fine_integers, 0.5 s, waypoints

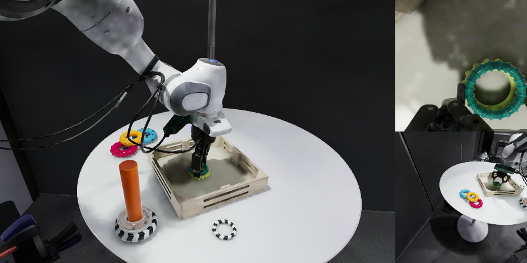R 666 -12 25, -5 7 -100, 87 49 0, 64. Camera 187 -491 533, 61 63 -48, 72 -70 1
66555,-1155,2505,-15427,-26476,-643,6376

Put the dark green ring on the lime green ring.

66461,-1225,2784,-15451,-26482,-681,7719
